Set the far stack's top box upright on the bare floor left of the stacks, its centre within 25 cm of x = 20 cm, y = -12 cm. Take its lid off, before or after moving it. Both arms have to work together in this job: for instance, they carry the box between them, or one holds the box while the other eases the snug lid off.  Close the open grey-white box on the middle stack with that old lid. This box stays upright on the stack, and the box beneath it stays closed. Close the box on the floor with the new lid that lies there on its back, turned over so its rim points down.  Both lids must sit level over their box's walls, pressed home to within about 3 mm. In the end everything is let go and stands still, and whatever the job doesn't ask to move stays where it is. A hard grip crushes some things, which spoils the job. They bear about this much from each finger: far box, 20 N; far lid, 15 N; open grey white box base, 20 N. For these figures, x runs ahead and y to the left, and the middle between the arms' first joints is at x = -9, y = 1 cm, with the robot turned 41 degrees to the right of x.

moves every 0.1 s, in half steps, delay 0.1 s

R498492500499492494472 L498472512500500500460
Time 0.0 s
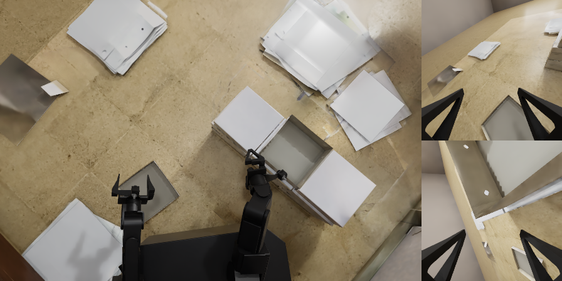C582 R544784274484563576510578438099e547780171 L436784257488539591595530500099e430776137

R494486501501492494471 L500476512500500500460
R499486506503496492484 L502468516508502499473
R497490504 L501482508506500499494
R497488504 L501492504
R497490504 L501492504
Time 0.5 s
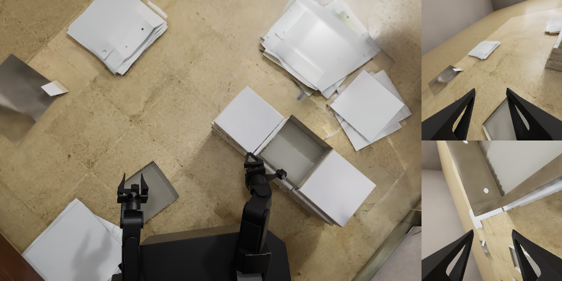C582 R543784273483564575514577437069e549780172 L435783258488540591595531499057e430776138

R499488506 L502492502
R499492504 L502492502
R501492504 L502494502
R500494502 L502496502
R500494502 L502496502
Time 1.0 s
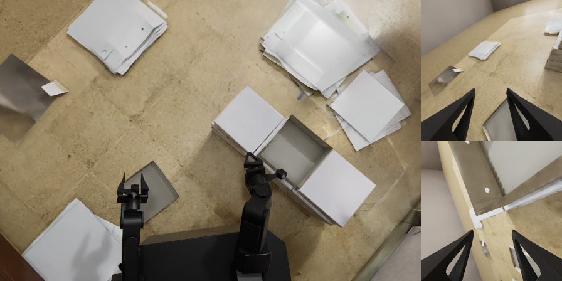C582 R543783273483564575514577438069e549780172 L436782258488540591595531499057e430776138

R500496502
hold
hold
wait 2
R488460524 L511468520504512511500
R477418547 L524436540510522524500
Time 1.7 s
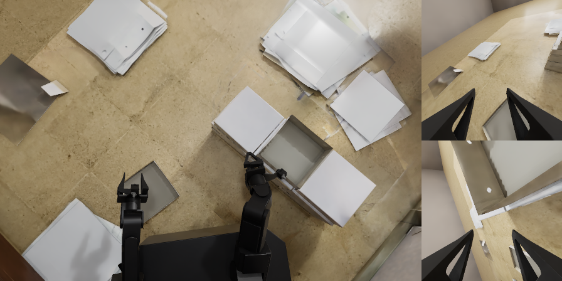C582 R543783273484565574514576436069e551779175 L436781259489539591595531499057e429776140

R484396566507486491500 L526410553515528531500
R504414555507476481500 L527412551514528528500
R536464532501474470500 L528432543514526528500
R537490522497474469500 L532444541514524530500
R521504511495484481500 L521476523505514519500
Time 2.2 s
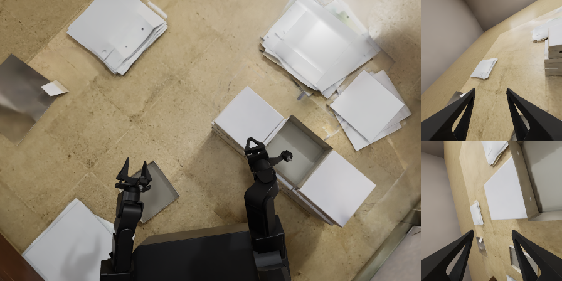C582 R544764285480565573534575443069e568773197 L444761271503526596583553483057e419772153

R521506511495482483500 L525492522505516517500
R523508510495474479500e562476516 L538506526508522526500
R542508515496472471500e577468514 L550520530510524530500
R550512514494476471500 L550540532506524529500
R541512510494476473500 L553566522502522529500
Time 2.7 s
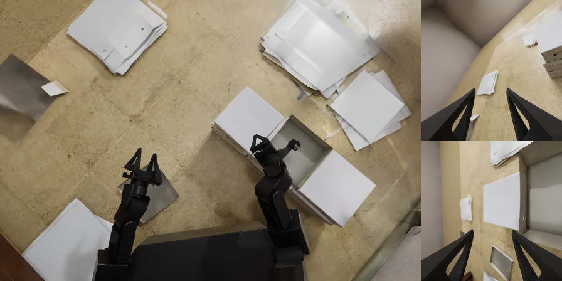C582 R551763287479570568559564452069e586766202 L455755277518515597567571477057e415768162

R537512510494476475500 L547570521504520527500
R523512506494484485500 L534560513499514518500
R527512506495486483500 L534560515499512518500
R525512506495478481500 L544556519507518523500
R531512507497484483500 L538558518501514518500
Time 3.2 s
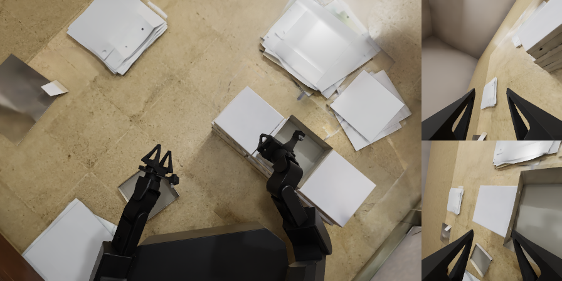C582 R558763289480576563579550465069e600758204 L468765281532513594546585473057e414767169

R535510507495486483500 L540560518501512518500
R527512506493478481500 L550560518505518523500
R531510509497484483500 L542556515499516518500
R535510507497486483500 L540556516501514518500
R529514507495480481500e540458504 L546558517507518523500
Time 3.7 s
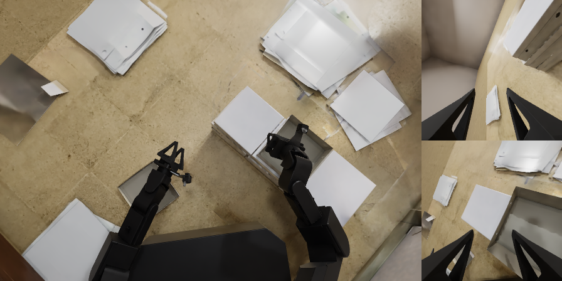C582 R565764291483579559591535479069e611750204 L479774285544513589527592473057e417765177

R531510507494486485500e538458506 L542558515501514518500
R541506510495486481500 L542558515501514518500
R531510509495480481500 L546562517506518525500
R530512505495486483500 L540558516503514521500
R534512505495486483500 L540556514501514518500
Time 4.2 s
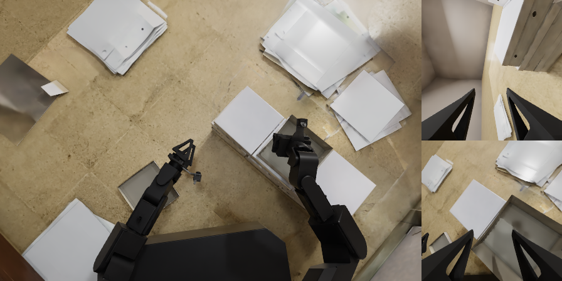C582 R571764293487583554598519496069e619741205 L491783289555515582507597478057e421763186

R529512507497480481500 L543560513505516523500
R533512507496486485500 L538558514503514521500
R528520504496494489500e518472503 L533546519500508512500
R516526504497496493500e510480504 L521540521498504510500
R512528500495494493500 L519536521496502510500
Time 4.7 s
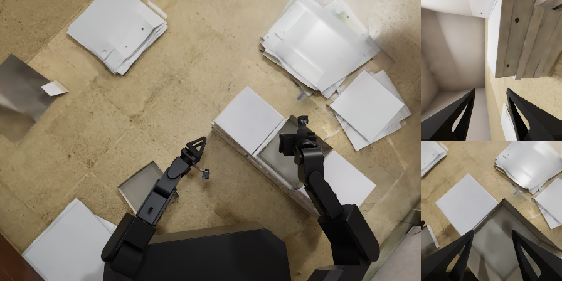C582 R577766294491585552599505509069e623734205 L501790292563517576493598484057e428761195

R512524500494498497500 L516532517497502508500
R512520502496500497500 L514528512499502506500
R510518502498498498500 L509528509499500506500
R508516499 L509526507497500506500
R512518500496500497500 L509524505497502506500
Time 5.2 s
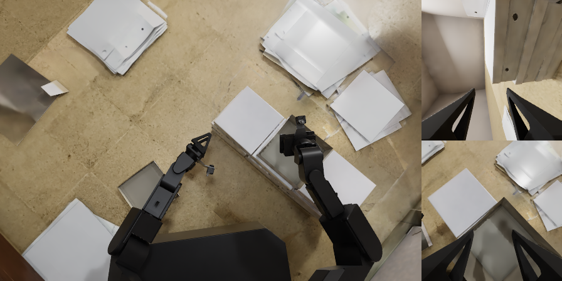C582 R578769295492585551599502513069e624733206 L505793296563518575490598484057e434760199

R510520498 L511520508499502506500
R510520498496500497500 L509522507499502506500
R508514499 L506522503
R507514497 L500520500
R507512497 L498518498
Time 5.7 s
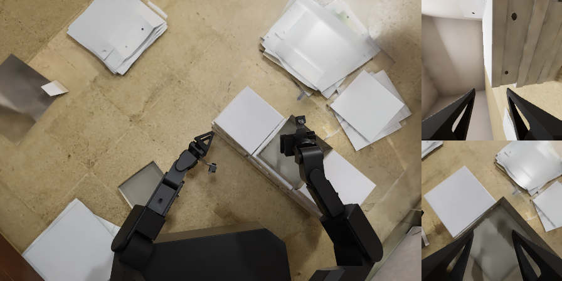C582 R579771295492586551599500515069e624732206 L508794298564519574489598485057e436759202

R505510497 L498516498
R505510497 L498516498
R504508499 L498516498
R502506498 L500512498
R500506498 L500506498
R500504498
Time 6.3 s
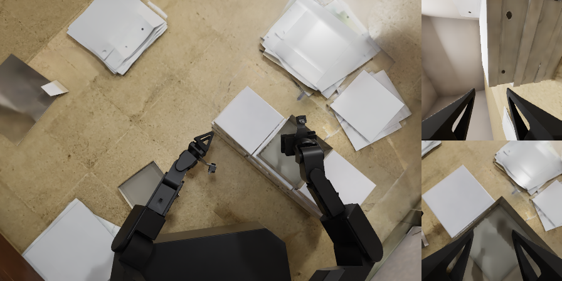C582 R580771295493586550599500514069e624732206 L507796298564521574487598484057e436759202

R500504498
R500504498
hold
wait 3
R498518500 L514508514500498502500
R494536501 L526514530497496504500
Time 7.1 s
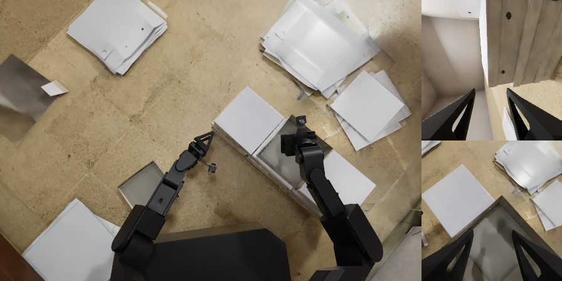C582 R580772295493586551599500514070e624733205 L507796298564521574487598484057e438758203

R492548497 L532512539
R490544498 L526506542
R486538502 L511514536
R488536502 L504522529497496504500
R485524504 L501518522
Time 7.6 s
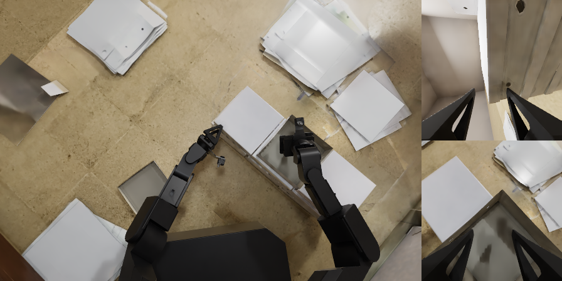C582 R581780295493586550599500513070e623735205 L516798305564521574486598484057e449754210

R479512505 L501512520
R474500512 L498504514498496500495
R473498516 L493502509498496500495
R475492520 L491500505500498500494
R475488520 L493498505500498498494
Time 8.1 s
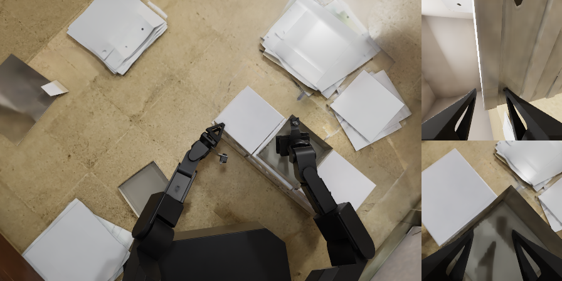C582 R578784296494587549599500514070e621737206 L517800308563523574485597483052e454751213

R479490515 L493500505500498500494
R484490512 L493498505498498500494
R488488510 L497496506500500498494
R488488510 L497492506502500498494
R487488508 L497498506500498500494
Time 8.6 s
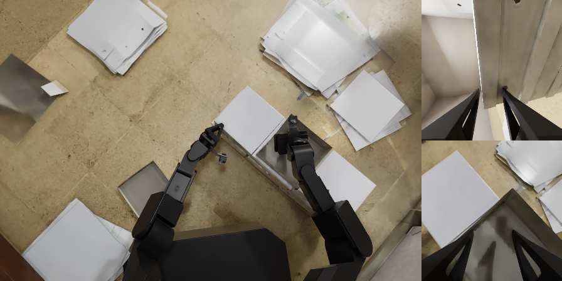C582 R577784297493587549599500514070e620738207 L517800308563522574485598483040e454751214

R489492506 L500498500500500500494
R503488494 L500500500500500500494
R514480486 L500498500500500498494
R525460480 L500500498500500500494
R534442477 L500498500500500500494
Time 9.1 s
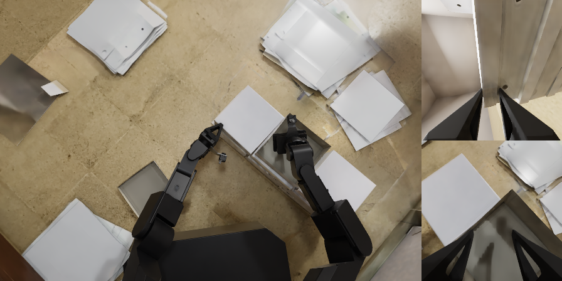C582 R576782297492587549599500515070e620737208 L516800308562523575485597483029e455751214

R507440471 L500500498500500500495e497494506
R472448461
R455464463 L507502495501506504500
R445484461502494502500
R442502455 L496500501
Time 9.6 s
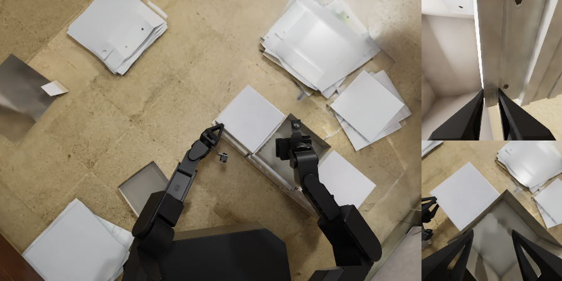C582 R575769291494586550599500512070e624734206 L518800308563522575486598483025e455750214

R423512446498494502500 L496500501
R444512459498492502500
R449508464498494502500 L486500496
R450506458 L477500492
R423508448499494504500e479508519 L470500487
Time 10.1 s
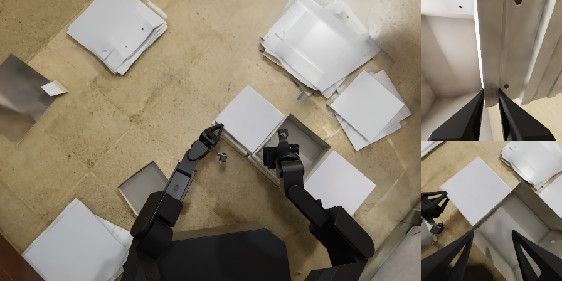C582 R564770283495586550599499511070e620737207 L516799308563522574485597483025e453750214

R441506461499492504500e489496519 L486502488
R453502466500494500500 L497506479
R450498470 L492512476
R426508456504496503500 L490506474
R444508467502494502500 L485512481
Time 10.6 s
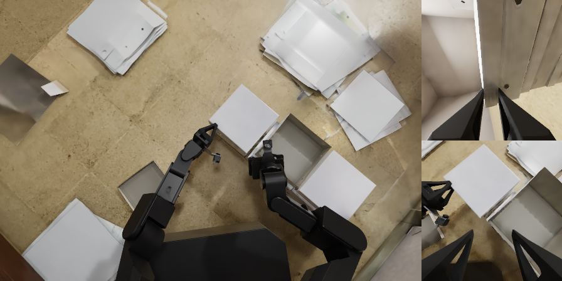C582 R551772274495586551599499511070e615740211 L510797307563522575485598484025e446752212

R460526472504496503495e484506510 L485510481
R467546475508502501495e482518501 L489508478
R457560465506498499494 L486506474e470508485
R460568472510502504500 L477510476e468506485
R465584466506502503500 L480512475
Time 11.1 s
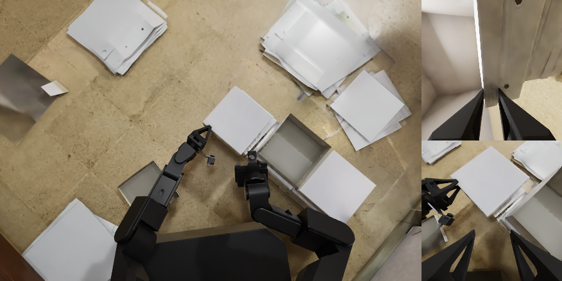C582 R539778270493580559599500512063e608746212 L504798305562522575486598484025e440753210

R484586471504506499500 L487506478
R493560481502504498500 L495508479
R493548483502504500500 L500510484
R494542489506504501500 L506510489
R492546485 L508508489
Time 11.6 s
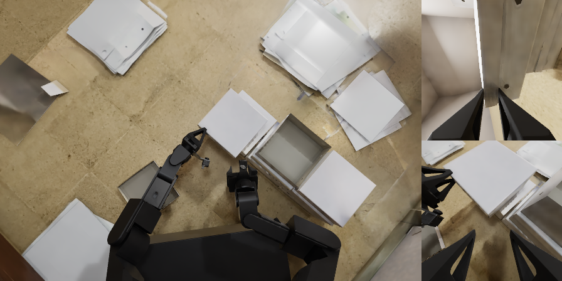C582 R534791266493575566600500510062e602756205 L500798303563522575484598485025e435753208

R496542485500504500500 L508510489
R499528492 L508510489
R500528488498502500500 L505508491
R501524492500502500500 L505504495
R501524492500504500500 L504498499
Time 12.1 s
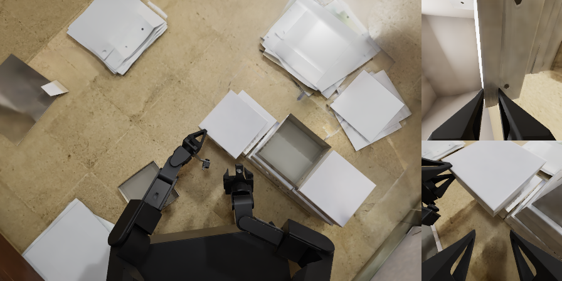C582 R532798265494573568600500509062e599760201 L501799302563522574485597484025e435754207

R502524490
R500524490500504500500
R505518493
R505514493
R507508495
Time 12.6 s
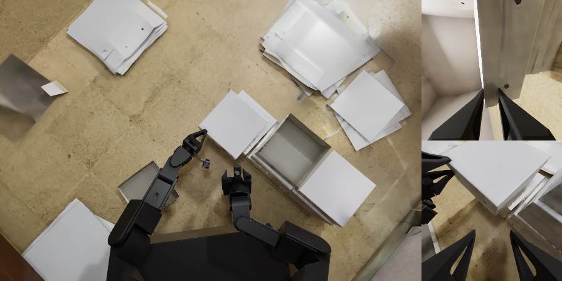C582 R531801264495572569600500508062e597762199 L501799302563522574485597484025e435754207

R507506497
R507506497
R507506497
R507506497
R503504496
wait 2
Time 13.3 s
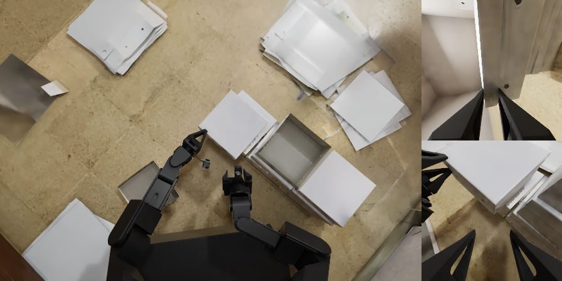C582 R532802263495572569600500507062e597763198 L501799302563522574485598484025e435754207

hold
L498500500500500500511
L500500500500500500511
L500500500500500500507
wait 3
L498502502504498499500
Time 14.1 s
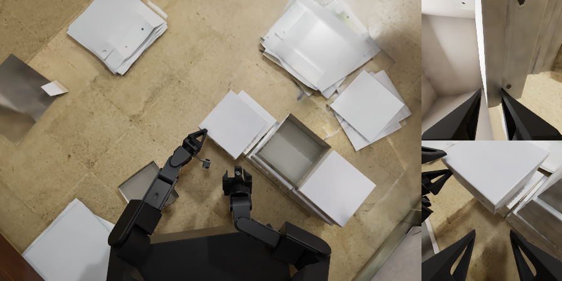C582 R532802263495572569600500507062e597763198 L501799302563522575485598484035e435754207

L498502502509498495500
L491510503507498495500
L491516503505498495500
L493514503507496495500
L493512505507496493500
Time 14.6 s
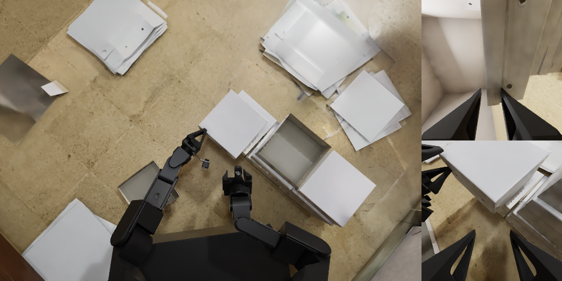C582 R532802263495572569600500507062e597763198 L501797302564513576491599491035e437755207

L493514503505498493500
L491516505505496495500
L491512505
L493512505
L495502507500498500495
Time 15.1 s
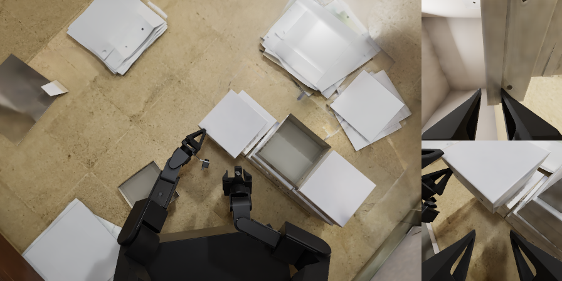C582 R532802263495572569600500507062e597763198 L500798303564506577496600496035e442756208

L497500506500498500495
L499498508500498500494
L501496506502500500494
L499500506500500500494
L501498506500500500495
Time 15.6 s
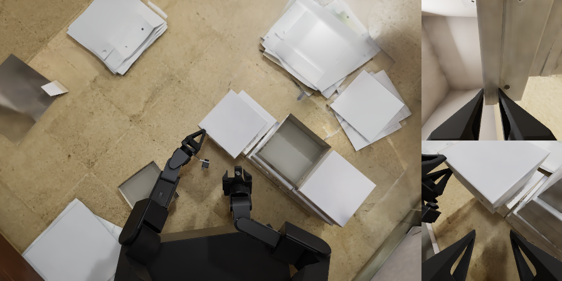C582 R532802263495572569600500507062e597763198 L500800303563506577496600496025e443756208

L499494508
L499494508
L499492508
L499492506
L499494504
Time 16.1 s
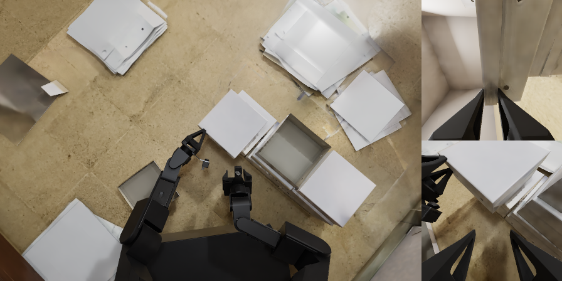C582 R532802263495572569600500507062e597763198 L500800303563506577496600496024e444755208

L502494502
L500496502
hold
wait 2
R499502520500500500495
R498506542500500500495
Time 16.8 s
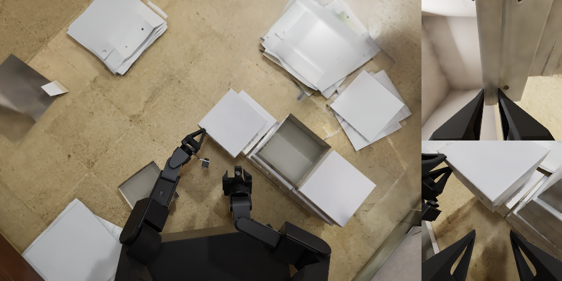C582 R531802264495572569600500507061e597763199 L500799303563506577496600496024e444755208

R501512557500502500495
R503508561
R505504543
R503510533500502498495
R499512530500500500495
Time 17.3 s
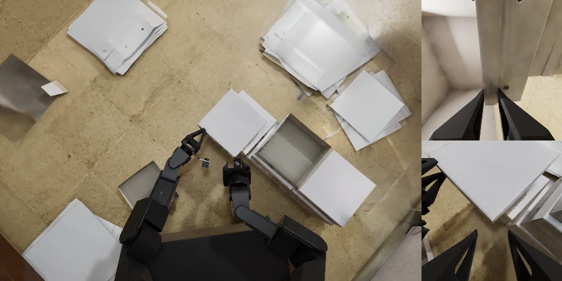C582 R531805272495572569600500507054e594763201 L500799303563506577496600496024e444755208

R501510531
R504504527
R502504525
R500502524
R502502525
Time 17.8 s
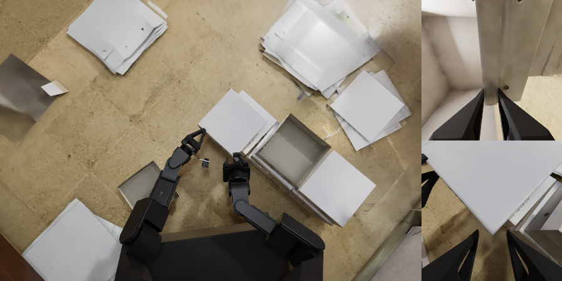C582 R531809276495573569600500507050e592763203 L500799303563506577496600496024e444755208

R502502525
R501500520
R500496514502502500495
R500494512502502500495
R500494510502500500495
